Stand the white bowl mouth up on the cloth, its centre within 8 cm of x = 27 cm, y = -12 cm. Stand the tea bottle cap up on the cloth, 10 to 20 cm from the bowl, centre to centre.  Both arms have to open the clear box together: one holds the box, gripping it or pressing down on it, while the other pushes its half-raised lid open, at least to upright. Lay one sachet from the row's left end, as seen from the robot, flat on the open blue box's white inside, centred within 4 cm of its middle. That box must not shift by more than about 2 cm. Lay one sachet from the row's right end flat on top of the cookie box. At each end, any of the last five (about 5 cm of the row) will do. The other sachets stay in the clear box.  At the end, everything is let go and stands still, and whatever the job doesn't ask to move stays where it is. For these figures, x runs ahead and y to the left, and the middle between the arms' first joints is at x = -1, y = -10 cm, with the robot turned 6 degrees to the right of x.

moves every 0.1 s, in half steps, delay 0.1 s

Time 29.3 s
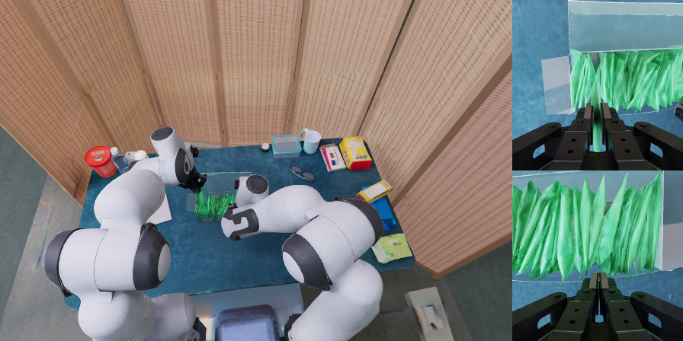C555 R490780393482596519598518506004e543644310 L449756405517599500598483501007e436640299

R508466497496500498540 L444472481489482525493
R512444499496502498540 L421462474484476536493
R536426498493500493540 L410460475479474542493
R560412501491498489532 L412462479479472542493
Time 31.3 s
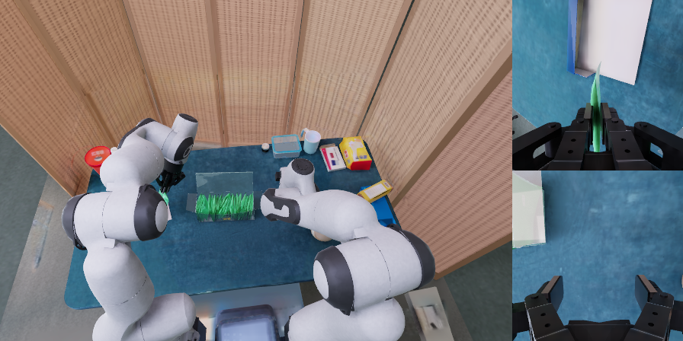C555 R534770392491599508599508508064e559639295 L414763408461584462576553538007e429652327

R595486479495496493500 L456540529483478538493
R597486479495496493500 L456544531483476540493
R589486479495498493500 L460538529485478539493
R593488479495498493500 L460542533485478539493
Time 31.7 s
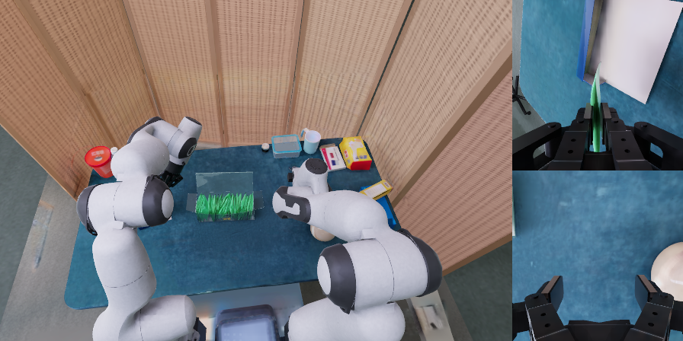C555 R548771391493600506599506510064e561639294 L408772411453573450562567541007e428663341

R595490477495496493500 L457546535483478540493
R585490478495496493500 L460536533485480539493
R591494479495496493500 L460544531485480539493
R587494478493498493500 L464544528488482535493
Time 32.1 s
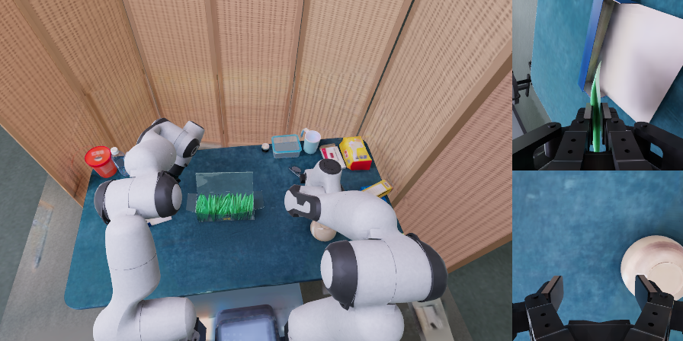C555 R560772390496600504599504511064e563639293 L404781413450563441548578541007e429677351

R585496480493498493500 L467540526488484533493
R562494483495498495500 L473522521493490527493
R554496486495498495500 L480510518495494522493
R548496488495498495500 L484498512498496518493
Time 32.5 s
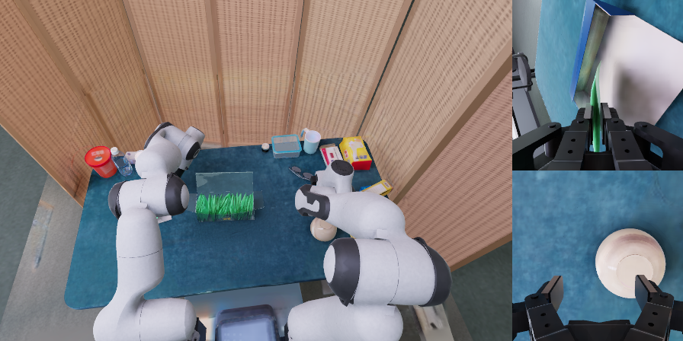C555 R569772389497600503599503511064e564639293 L400791415448556435539583540007e430688358

R548496488495498495500 L487490508498498516493
R548496490495498493500 L485488506498498514493
R543494491495498493500 L485490504498500514493
R541494493495498495500 L485494504498500514493
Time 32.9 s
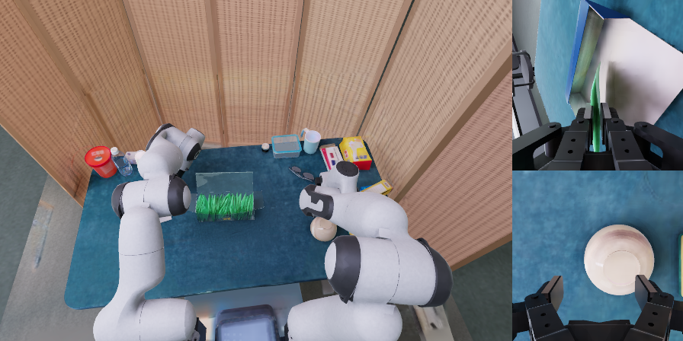C555 R574773388498600502599502512064e564639294 L400792415448554434538584540007e431691359

R537494494495498495500 L486498502501500512493
R539492495495498495500 L486500502501500512493
R539492497495500495500 L486504502501500512493
R532490498495500495500 L486502502501500512493
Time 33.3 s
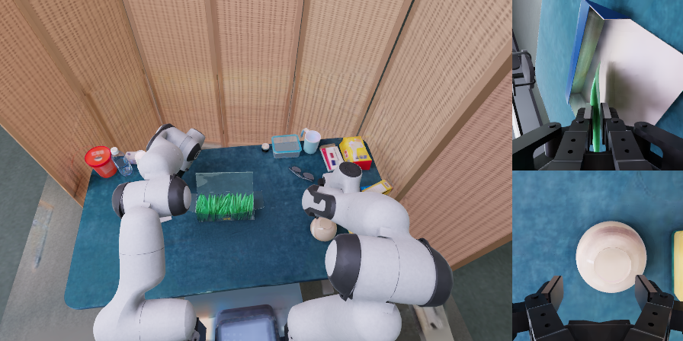C555 R577774387498600502599502512064e565639294 L400792415448554434537584540007e431691359

R529490497497500496500 L486502502501500512493
R523490497497498496500 L486502502501500510493
R521488496497498496500 L486502502501500510493
R520488498 L486502502501500510493
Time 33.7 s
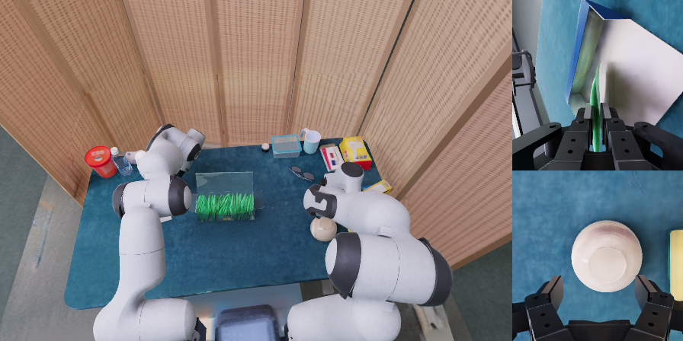C555 R578774387498600502599502512064e565639295 L400792415448554434537584540007e431692359

R520488498 L488502503499500510493
R516490498 L491500505499500508493
R510490497 L495500505
R502494498 L497498506
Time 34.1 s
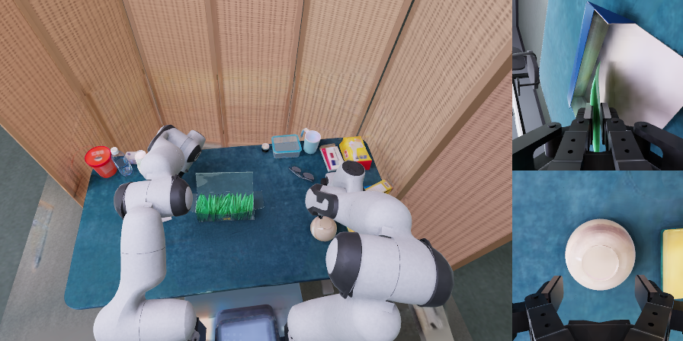C555 R580773387500600500599500513064e565639295 L398792415446551433533586539007e432693360

R498496498 L499498506
R496496498 L500496504
R496498498 L500496504
R496498498 L502496504
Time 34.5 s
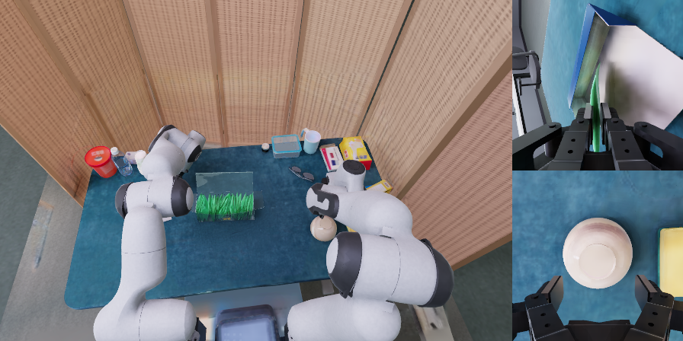C555 R581773387500600500599500514064e565639295 L398793415445550433532586539007e432694360

R496498498
R496498498
R496500498
R496500498
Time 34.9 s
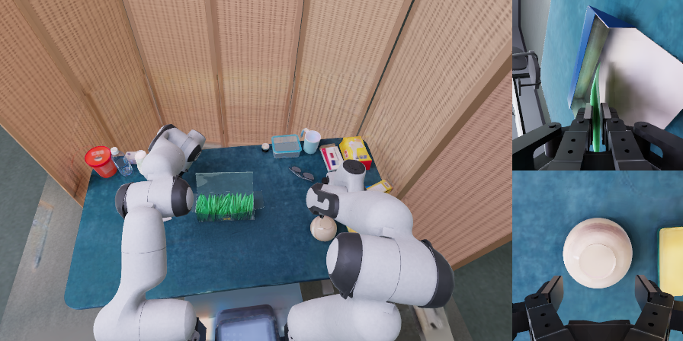C555 R581773387500600500599500513064e565639294 L398792416445551433532586539007e432694360

R496502498
R496502498
R496502498
R496502498 L502498498500500498517
L502498498500500498517
L502498498500500498516
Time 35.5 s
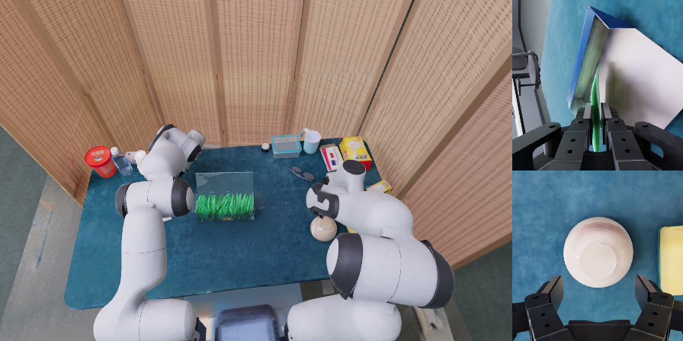C555 R580773386500600500599500513064e565639294 L398793416445551434532586540017e432694360

L503498494500500498507
L501498494
L501496494
L501496494
L501496494
L501496494
L501496494
L501496494
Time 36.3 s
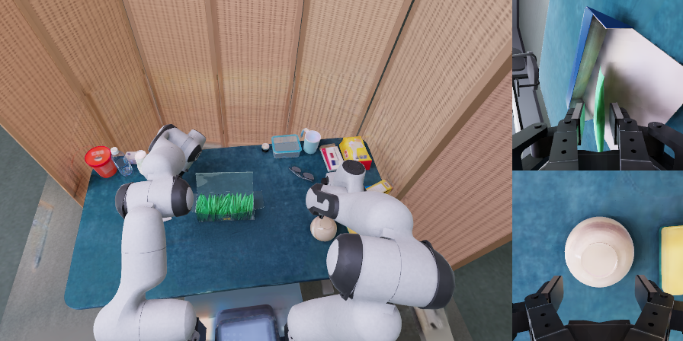C555 R580773386500600500599500513064e565639294 L398793416445551434533586540024e432694360

L500498496
hold
L505496505
L512492514
